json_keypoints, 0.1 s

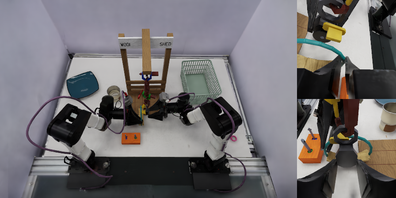R 257 -4 101, -4 100 -8, 100 3 -4, 33. L 212 47 95, 1 -99 -13, -87 -7 49, 6. Camera -165 14 956, 51 -1 -86, 0 -100 1
{"right": {"points": [260.9, -123.3, 110.4, 229.8, -4.6, 102.3, 283.2, -2.8, 100.0]}, "left": {"points": [210.9, 166.4, 111.1, 200.5, 46.5, 101.6, 223.4, 48.5, 88.6]}}

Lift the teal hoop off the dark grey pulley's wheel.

{"right": {"points": [260.9, -123.3, 110.4, 246.5, -4.0, 101.5, 266.5, -3.4, 100.7]}, "left": {"points": [208.9, 169.4, 108.6, 199.6, 49.8, 98.0, 216.8, 51.0, 87.9]}}
